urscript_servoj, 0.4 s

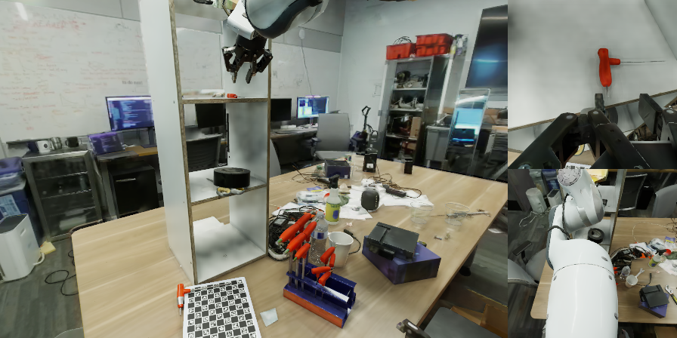R joints 7 0 -3 -98 -22 139 -149, 722 21 671, 68 -17 -71, -25 -97 0, 35. Camera 82 436 628, 78 -56 -29, -58 -81 0
servoj([0.1274, 0.0078, -0.0441, -1.7140, -0.3876, 2.4318, -2.6049])
rq_move(143)

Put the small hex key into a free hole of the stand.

servoj([0.1092, 0.1633, -0.0484, -1.5936, -0.3665, 2.4850, -2.6385])
